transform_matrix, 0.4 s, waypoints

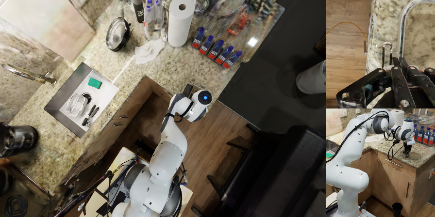R 744 22 170, 15 1 -99, 99 4 15, 4. Camera 503 132 1082, 8 6 -99, 51 -86 -1
matrix: -0.037 0.989 0.146 0.744 0.999 0.037 0.009 0.022 0.003 0.146 -0.989 0.170; gripper: 0.004

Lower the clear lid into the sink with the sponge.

matrix: -0.033 0.990 0.134 0.742 0.999 0.032 0.006 0.031 0.001 0.135 -0.991 0.231; gripper: 0.000
